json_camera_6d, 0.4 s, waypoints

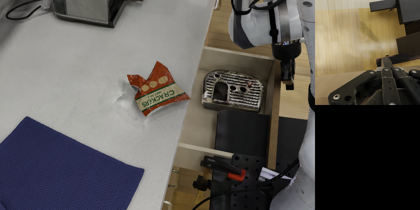R 380 -55 1129, 28 73 62, -30 68 -66, 0. Camera 968, 0 -63 -77
{"arm": {"position": [0.380, -0.055, 1.129], "rotation": [0.910, 0.002, -0.414, -0.304, 0.683, -0.664], "gripper": 0.000}}

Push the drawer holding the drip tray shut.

{"arm": {"position": [0.379, -0.062, 1.132], "rotation": [0.913, 0.006, -0.408, -0.297, 0.694, -0.655], "gripper": 0.000}}
